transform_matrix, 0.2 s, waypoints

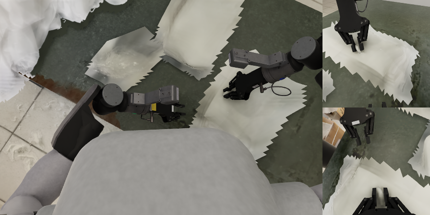R 292 -211 109, -14 60 -79, 95 -13 -27, 13. L 256 -64 72, -5 -79 -61, -100 7 0, 19. Camera 96 14 905, 20 -2 -98, -8 -100 0
right matrix: 0.264 0.955 -0.136 0.292 0.790 -0.134 0.599 -0.211 0.554 -0.265 -0.789 0.109; gripper: 0.013
left matrix: -0.041 -0.998 -0.053 0.256 -0.611 0.067 -0.789 -0.064 0.791 0.000 -0.612 0.072; gripper: 0.019

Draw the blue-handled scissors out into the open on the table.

right matrix: 0.264 0.955 -0.135 0.291 0.791 -0.135 0.597 -0.214 0.552 -0.264 -0.791 0.107; gripper: 0.000
left matrix: -0.043 -0.998 -0.056 0.256 -0.610 0.070 -0.789 -0.064 0.791 0.000 -0.612 0.072; gripper: 0.018
